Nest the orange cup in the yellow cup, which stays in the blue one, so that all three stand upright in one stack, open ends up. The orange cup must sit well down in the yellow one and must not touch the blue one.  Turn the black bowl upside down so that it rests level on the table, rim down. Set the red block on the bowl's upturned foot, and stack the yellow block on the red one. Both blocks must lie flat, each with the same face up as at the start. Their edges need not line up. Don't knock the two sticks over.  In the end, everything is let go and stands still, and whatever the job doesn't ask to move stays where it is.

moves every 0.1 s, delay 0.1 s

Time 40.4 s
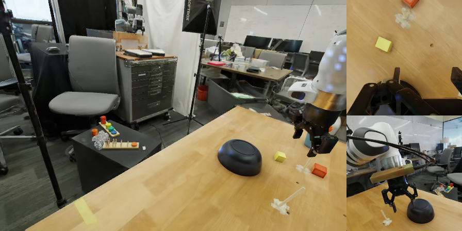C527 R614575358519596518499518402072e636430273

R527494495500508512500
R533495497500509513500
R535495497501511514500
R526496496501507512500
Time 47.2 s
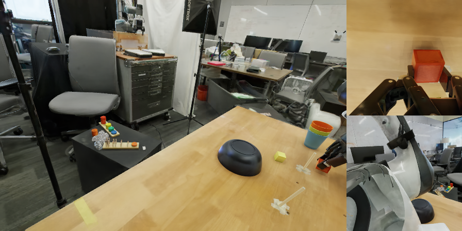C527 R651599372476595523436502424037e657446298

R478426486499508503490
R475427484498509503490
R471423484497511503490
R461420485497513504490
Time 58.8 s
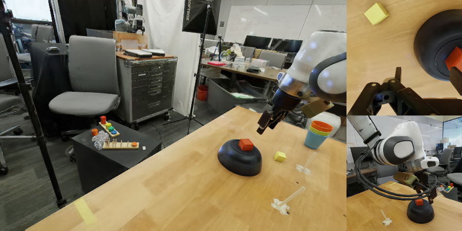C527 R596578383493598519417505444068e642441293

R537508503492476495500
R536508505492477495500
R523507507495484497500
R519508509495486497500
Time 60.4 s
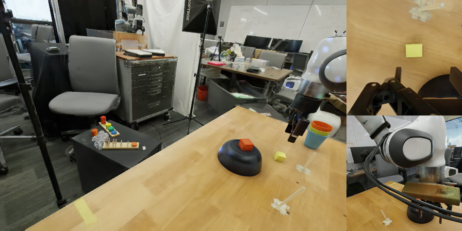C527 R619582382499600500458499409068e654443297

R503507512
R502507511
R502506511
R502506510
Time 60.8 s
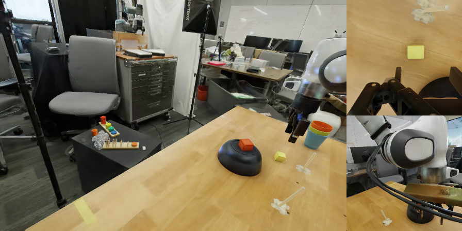C527 R620583383500600500460500408068e654444297

R501505507
R501503504
hold
hold
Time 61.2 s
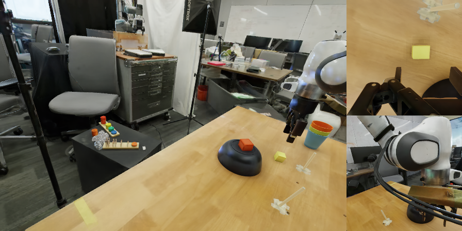C527 R621585385500600500460500408068e654446299

R500498499
R500498498
R500498498
R500498498
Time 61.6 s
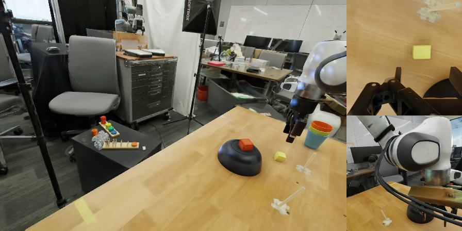C527 R621585385500600500459500409068e654446300

R500498498
R500498498
R500498498
R500498498
R500498498
R500499498
R500499498
R501499498
R501500498
R501500498
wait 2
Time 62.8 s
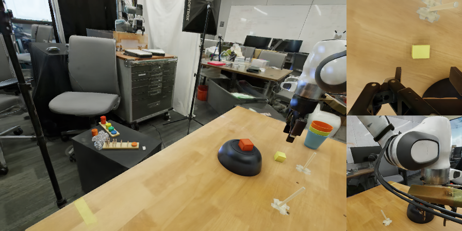C527 R620584385500600500459500409068e654446299

hold
hold
R500516501
R500531501
R499540502501499501500
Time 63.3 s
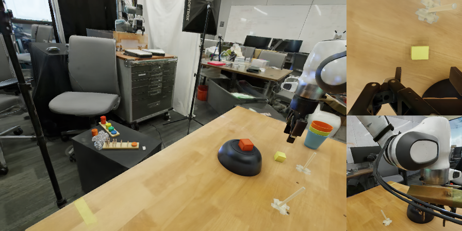C527 R621585384501600499459500409068e654446300

R497547504
R496547506501498502500
R496543508
R495533511
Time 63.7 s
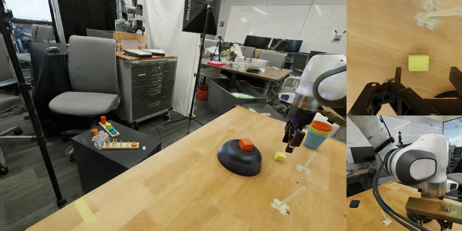C527 R622595382501600498460499408068e653451303

R494527514503500502500
R494523515503500502500
R495522514503500501500
R495521513
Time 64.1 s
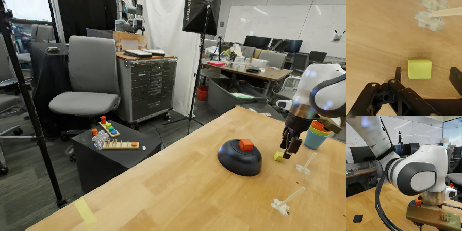C527 R621601382501600498461499408068e653454306

R495520512
R495520511
R496518511
R496515511
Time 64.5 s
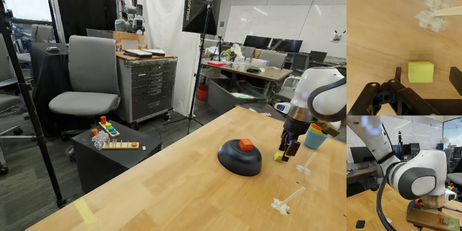C527 R621604381502600498461499408068e652456308

R497513511
R496511510502500502460
R496511509502500502460
R496511509502500502460
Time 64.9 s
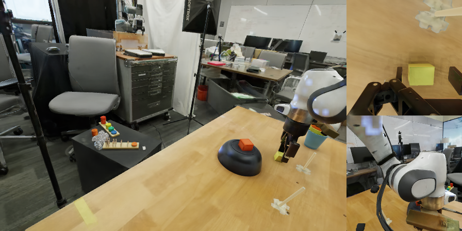C527 R622605381502600498461499408061e652457308

R496511509502500502460
R496511509502500502460
R496510510502500502461
R497510508502500502466
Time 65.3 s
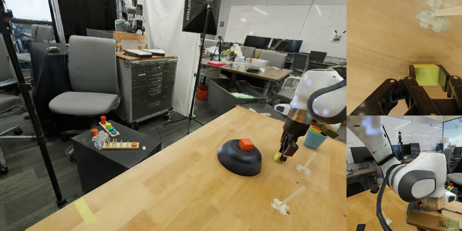C527 R621605382501600498461499408034e652457308

R497510508502500502466
R498510506501500501466
R498510504
R499510503
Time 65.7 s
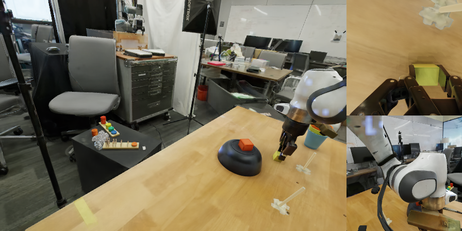C527 R621605383501600500460500408034e652457308

R499510502
R499498502
R499485502
R487469500
R474453497
R459444492
R450441486
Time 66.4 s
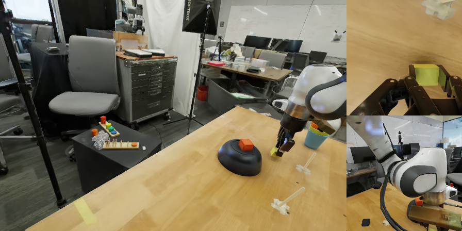C527 R617601385499600502461502408034e651455307

R450447483
R454456482497500499490
R461464483497501499490
R464468485497501499490
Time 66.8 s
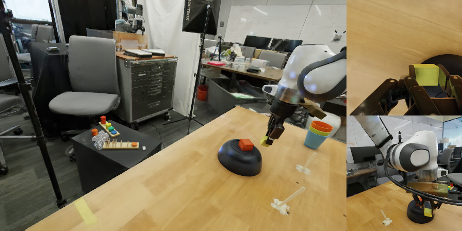C527 R601588383499600503462502408034e646449302

R465470486497501499490
R466472487496501499490
R475476488496501499490
R479479489497501499490
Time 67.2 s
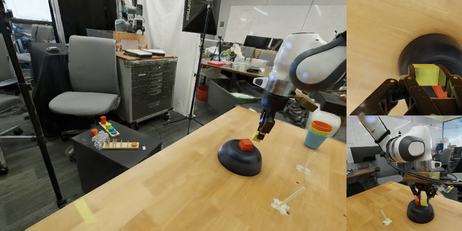C527 R589582382499600503462502408034e642447300

R482482490497501499490
R484484490497501499490
R485485489496501499490
R487485490496501499490
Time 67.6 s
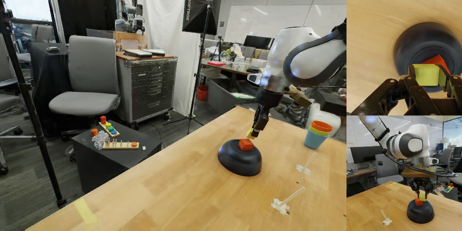C527 R583579381499600503462503408034e640447299

R489486490497501499490
R490487491497501500490
R491488491497501500490
R491488491496501499490
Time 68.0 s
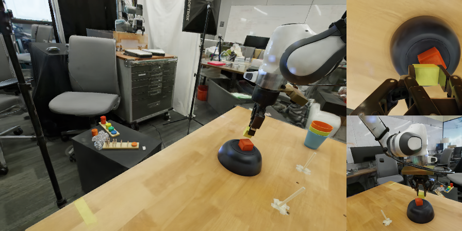C527 R580578380499600503461503408034e638447299

R492488491496501499490
R494489491496501499490
R496490492497501500490
R498492492497501500490
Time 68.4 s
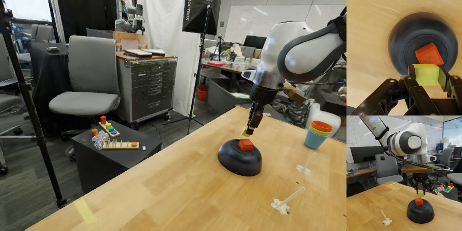C527 R578577380500600503461503408034e637447298

R499492492497501500490
R499492492497501500490
R499492492497501500490
R500492493497500499490
R501492495
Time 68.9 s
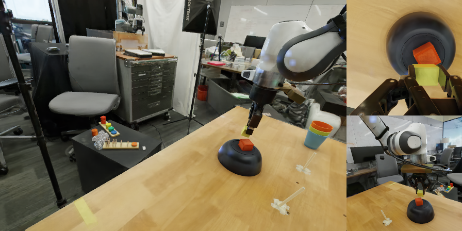C527 R577576379499600501460501408034e637447298

R501494497
R501497499
hold
R501502500
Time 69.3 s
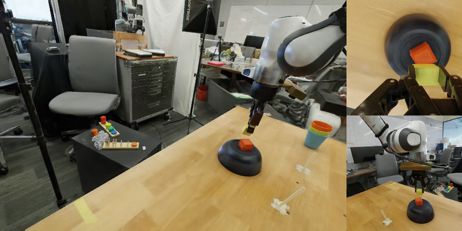C527 R577574378500600500460500408034e637446297

R501502500
R501502500
R501502500
R501502500
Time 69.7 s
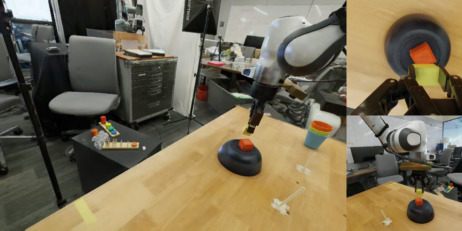C527 R577574378500600500461500408034e637446297

R501502500
R501502500
R501502500
R501502500
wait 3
R497507501
R496511501
R494514502
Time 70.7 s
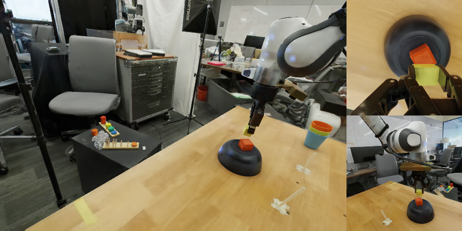C527 R578575378501600499461500408034e637446298

R494512503
R494510506
R494509507
R494509508503500501490
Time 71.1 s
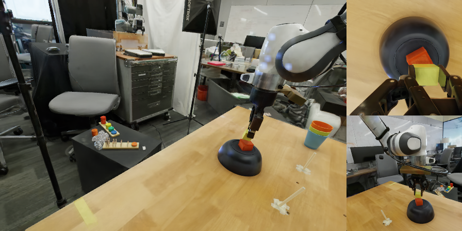C527 R578579376501600497461498408034e637448299

R494508509503500501490
R494508509503500500490
R494508509503500500490
R494506509503500500490
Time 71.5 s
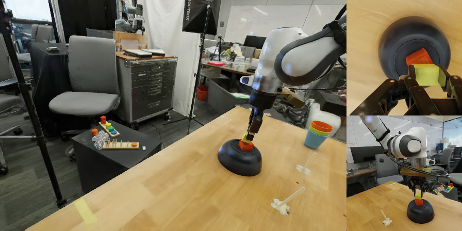C527 R578581376500600497461497408034e637449300

R493503509504500500490
R494502510504500500522
R494502510504500500522
R495502509503500500522
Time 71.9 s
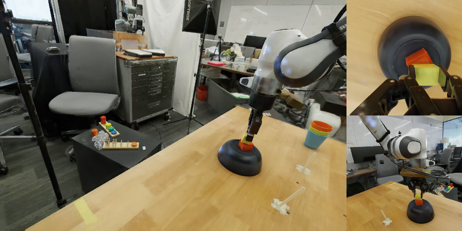C527 R577582376500600497461497408037e637449300

R495502509503500500516
R495502509503500500508
R495502509503500500500
R495501509503500500500
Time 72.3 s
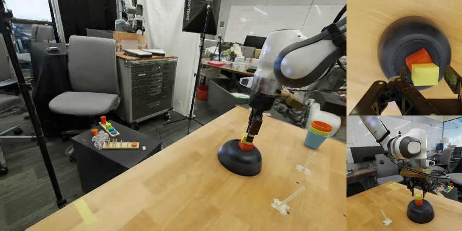C527 R577582376500600497461497408056e637449300

R495501508
R496501506
R498501504
R499501502
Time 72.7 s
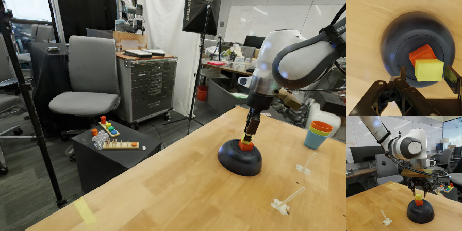C527 R576582378500600499462499408056e636450301

hold
hold
hold
R501478499
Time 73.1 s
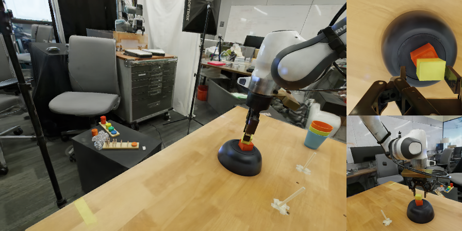C527 R576582378500600500461500408056e636450301

R501457499
R501435498
R503418493
R504434488
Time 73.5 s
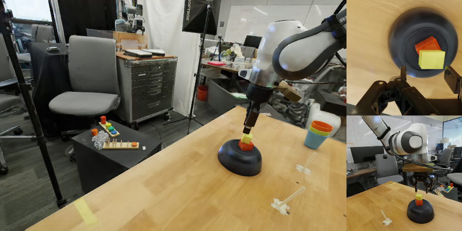C527 R575573381500600502460502408056e636447298

R505457486497498500500
R506481485496498500500
R506496484495498500500
R507501484495498500500
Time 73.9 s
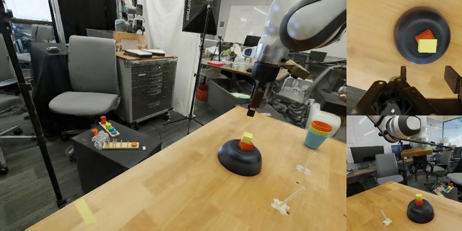C527 R574559382501600504459504409056e637442292

R506500485495498501500
R505498488496498501500
R504496492
R502495495
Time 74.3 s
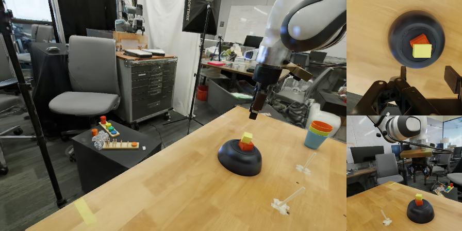C527 R576561379500600500460500408056e638441292

R501496497
R500497498
hold
hold
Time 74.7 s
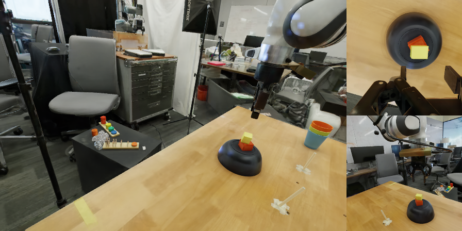C527 R576559378500600500461500408056e638441291

hold
R500501502
R500501502
R500501502
R500501502
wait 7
R499501501
R498501501
R498501501
R498501501
R498501501
R498501501
R498501501
R498500501
R498500501
R499500502
R499500502
hold
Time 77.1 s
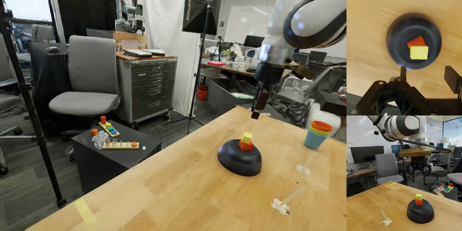C527 R576560378500600500461500408056e638440291

hold
hold
hold
hold
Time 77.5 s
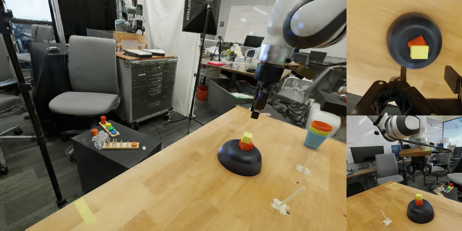C527 R576560378500600500461500408056e638441292

done
